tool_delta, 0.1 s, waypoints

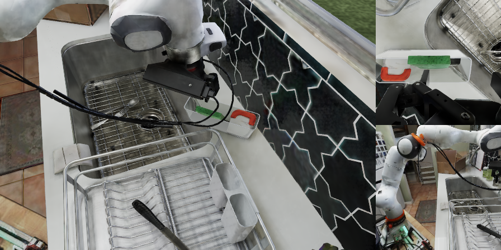R 14 526 558, 10 98 19, -90 1 45, 88. Camera 920, 0 76 65, 100 0 0

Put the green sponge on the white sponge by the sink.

R487472505499499498500
